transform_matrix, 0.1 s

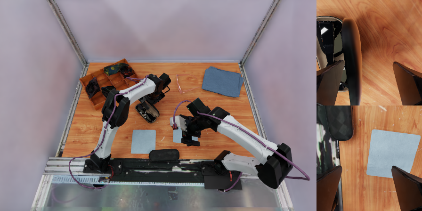R 131 -126 123, -4 53 -85, 100 6 -1, 88. L 366 60 42, 28 29 -92, 70 -71 -1, 88. Camera -183 -6 952, 51 3 -86, 2 -100 -2
right matrix: -0.043 0.998 -0.040 0.131 0.846 0.058 0.531 -0.126 0.532 -0.011 -0.847 0.123; gripper: 0.088
left matrix: 0.656 0.703 0.276 0.366 0.640 -0.711 0.290 0.060 0.400 -0.014 -0.916 0.042; gripper: 0.088

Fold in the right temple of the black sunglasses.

right matrix: -0.042 0.998 -0.041 0.131 0.846 0.058 0.531 -0.126 0.532 -0.012 -0.847 0.123
left matrix: 0.654 0.703 0.281 0.360 0.635 -0.711 0.302 0.064 0.412 -0.019 -0.911 0.031
